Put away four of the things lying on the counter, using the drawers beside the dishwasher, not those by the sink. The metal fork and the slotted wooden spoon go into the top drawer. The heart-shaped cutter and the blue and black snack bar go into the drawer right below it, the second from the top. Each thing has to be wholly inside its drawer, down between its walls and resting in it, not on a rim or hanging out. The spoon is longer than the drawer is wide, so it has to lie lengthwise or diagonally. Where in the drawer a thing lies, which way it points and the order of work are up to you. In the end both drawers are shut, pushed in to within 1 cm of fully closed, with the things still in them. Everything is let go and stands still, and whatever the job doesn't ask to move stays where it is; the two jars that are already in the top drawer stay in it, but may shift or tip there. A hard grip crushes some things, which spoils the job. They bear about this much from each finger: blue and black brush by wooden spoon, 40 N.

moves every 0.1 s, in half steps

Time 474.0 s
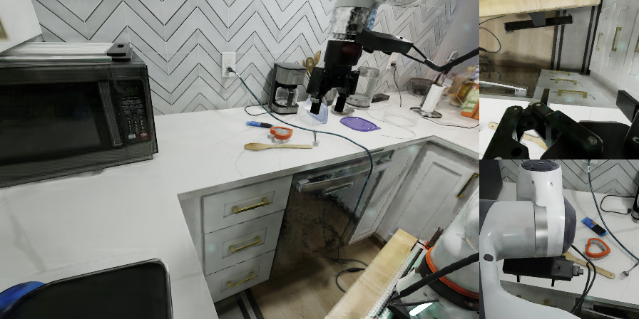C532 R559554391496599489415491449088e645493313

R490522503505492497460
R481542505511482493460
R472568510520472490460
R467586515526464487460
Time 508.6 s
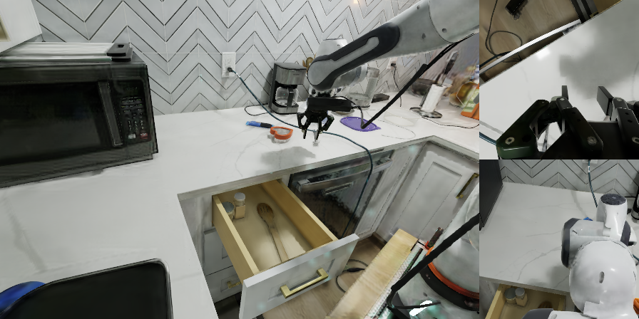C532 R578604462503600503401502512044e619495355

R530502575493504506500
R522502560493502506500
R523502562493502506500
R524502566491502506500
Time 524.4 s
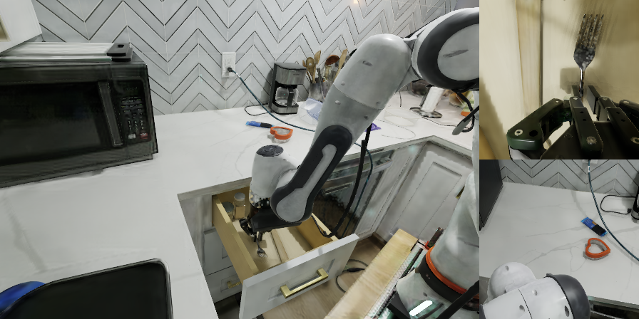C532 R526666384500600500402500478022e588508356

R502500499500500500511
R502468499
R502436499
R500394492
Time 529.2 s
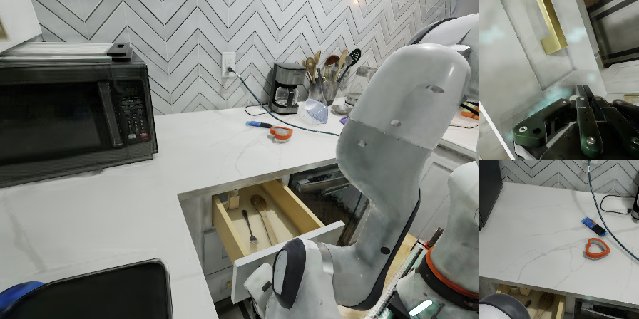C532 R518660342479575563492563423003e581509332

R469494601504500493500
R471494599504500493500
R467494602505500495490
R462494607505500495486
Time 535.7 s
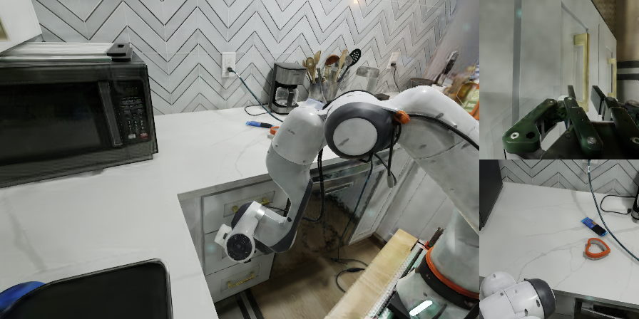C532 R517701407510577563534557425028e563545364

R505536495498504494500
R502526493
R503522489
R505518488
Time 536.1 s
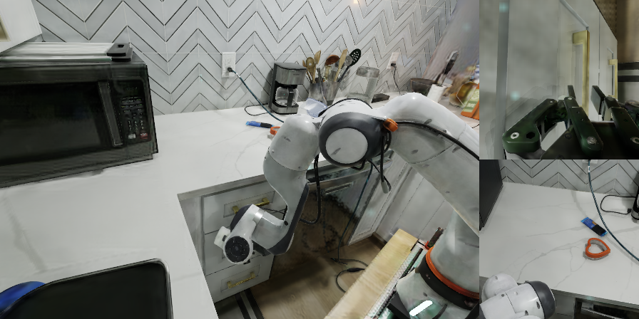C532 R516706409511577564535557425028e562550365

R507518486
R507516486
R505516486
R504510482
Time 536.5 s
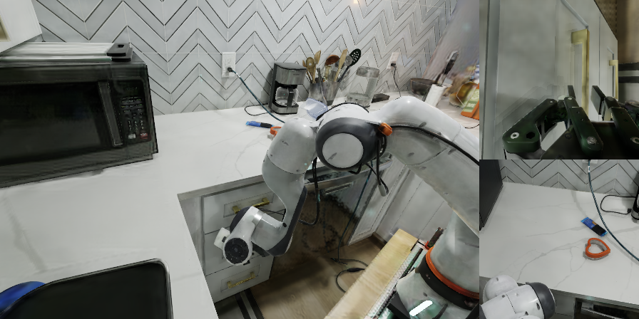C532 R517708410511576564534557426028e561553365

R503506481
R504500478
R504498478
R506498478
R506498478
R506498478
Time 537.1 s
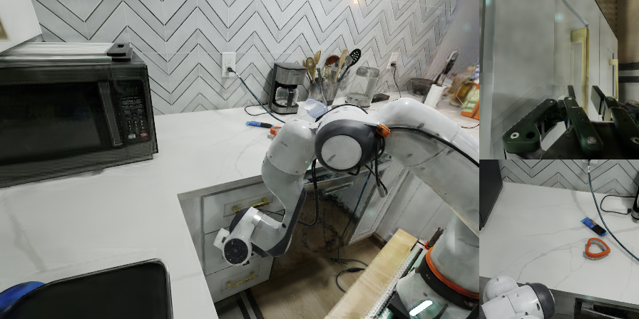C532 R516709410511577563534557425028e561554366

R507498480
R506496484
R506494492
R505492497
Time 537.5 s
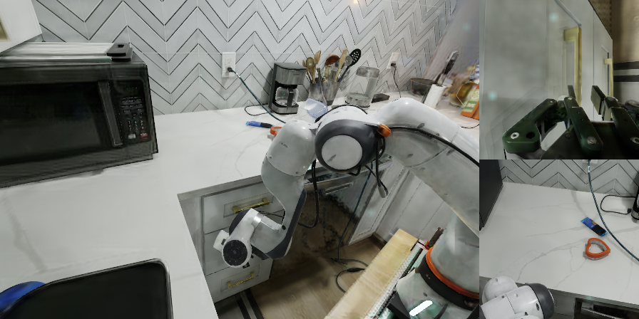C532 R517710408512577562534556424028e561554365

R504492501
R503490503
R501490504
R501490504
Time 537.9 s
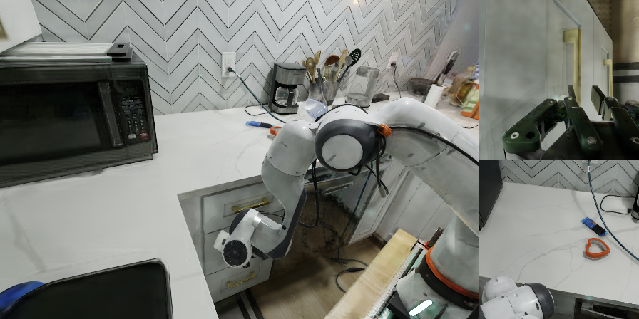C532 R517709408512577562534556424028e561553365

R501494502
hold
hold
hold
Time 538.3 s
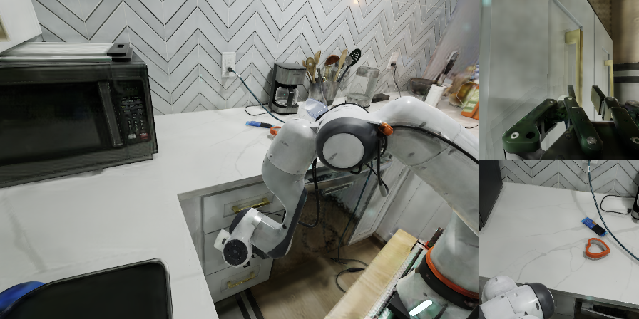C532 R517708408512577563534556424028e561553365

hold
R497514513
R495528526
R494542531
R490554532
R488560524
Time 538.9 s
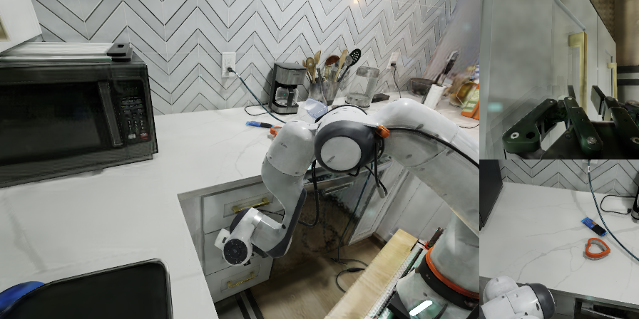C532 R518710411513576564534557425028e561555366

R486560518
R485552512
R484544510
R486534510
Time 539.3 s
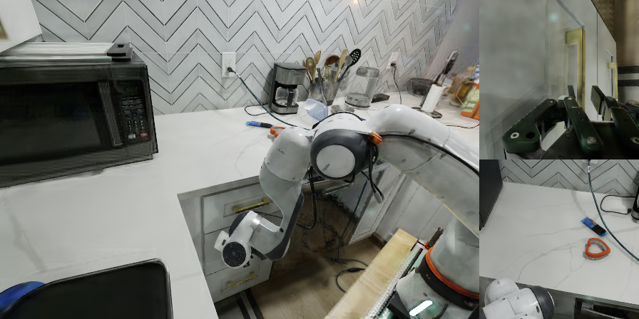C532 R518714412514576564534557425028e560559366

R486530508
R488526507
R489526507
R489526507
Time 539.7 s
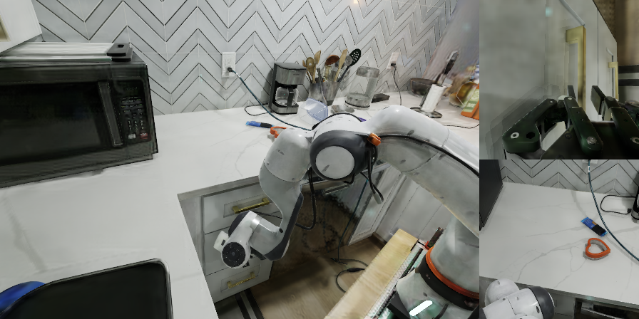C532 R517715412514576564534557425028e560560366

R491526506
R491524506496498501489
R494522508496498501489
R500514494498498501492
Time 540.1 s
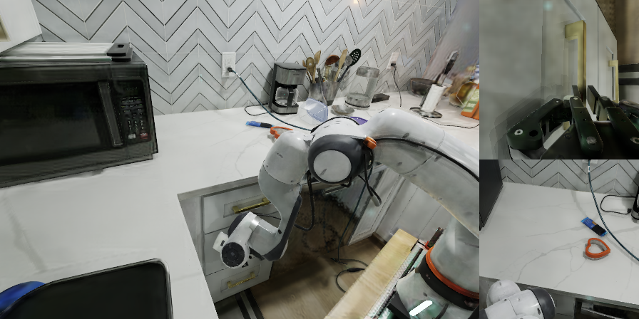C532 R516717413513577563534556425017e560562367

R508506477
R521502449
R535500420
R535500420
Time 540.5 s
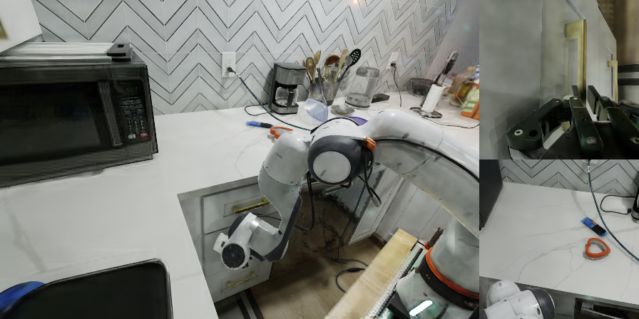C532 R517718412513576563535556425017e560562366

R545500397
R551500383
R556500375
R558500369
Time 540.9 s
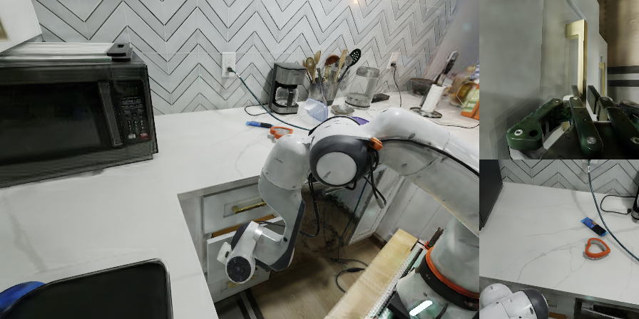C532 R522718402514576564535557426017e558560362

R559500364
R559500366
R558498367
R556498369495500505500
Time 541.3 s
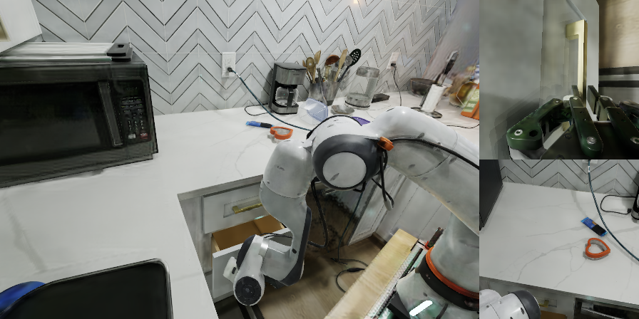C532 R528718388514575564536556426017e557557356

R555498372495500505500
R551498381497500505500
R546498393
R539498407
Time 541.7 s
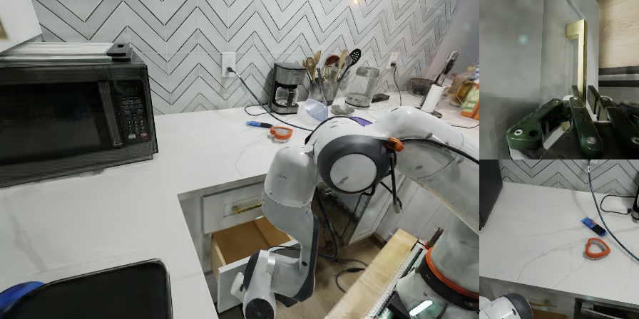C532 R534718375514576564536556426017e555555351

R533498421
R526496435
R524496444
R522494451
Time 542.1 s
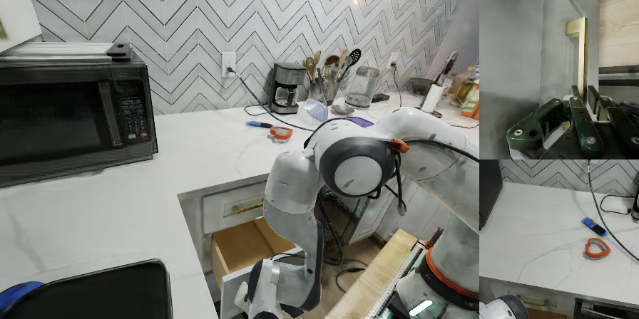C532 R537718368513576564536556425017e555555349

R521494455
R521494455
R521494453
R522494451
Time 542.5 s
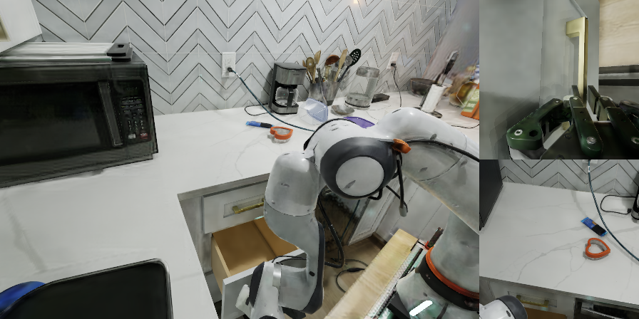C532 R538718366513576564536556425017e555555348

R521494455
R518494460
R515494465
R515494469
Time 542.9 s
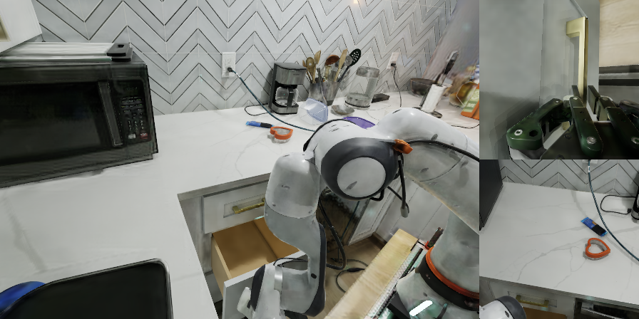C532 R539718364513576564536556426017e554555347

R513494470
R513494470
R513494470
R513494470
R513494472
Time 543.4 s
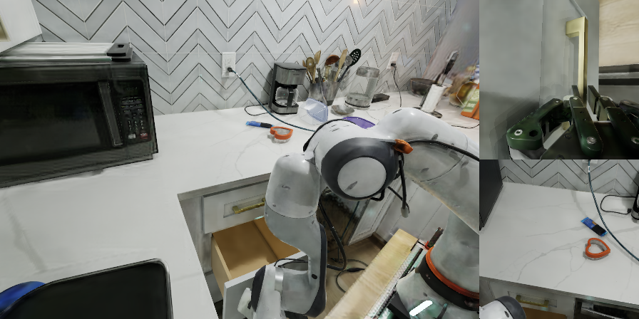C532 R539718363513576563536556425017e554555347

R510494477
R509494479
R507494481
R508494483
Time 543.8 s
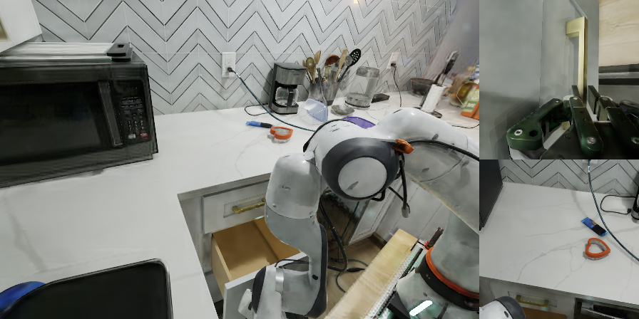C532 R539718363513576563535556425017e554555346

R508494483
R508494483
R507494486
R505494488
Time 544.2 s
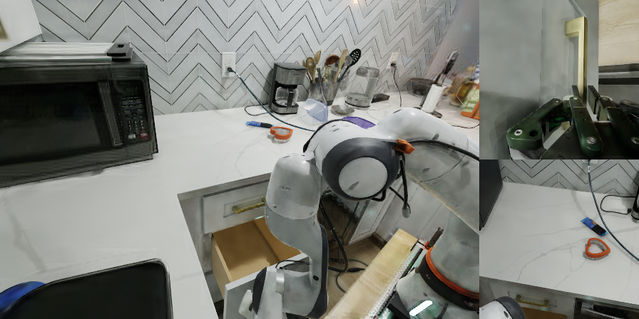C532 R540718362513576563535556425017e554555346

R506494490
R506494490
R506494490
R506494490
R504494493
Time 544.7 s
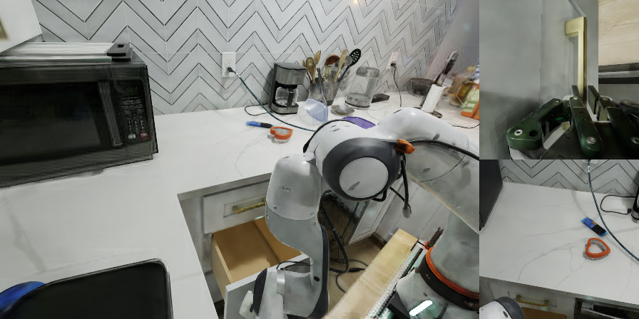C532 R540718361513577563535556425017e554555346

R501494498
R501494502
R499494504
R498494507
R498494507
R498494507
R498494507
